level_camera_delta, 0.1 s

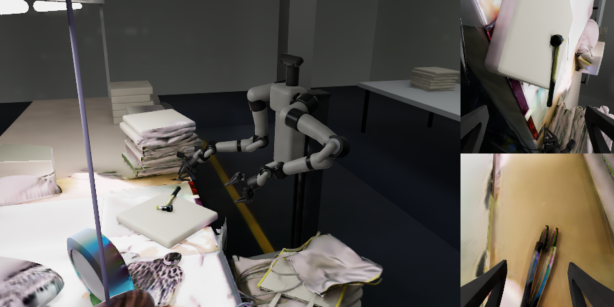R -289 920 2150, -73 68 -12, -16 0 99, 57. L 7 799 1665, -88 46 8, -46 -89 3, 90. Camera 942, 0 34 94, 100 0 0

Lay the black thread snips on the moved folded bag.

R501507504500498499499 L500500500500500500501
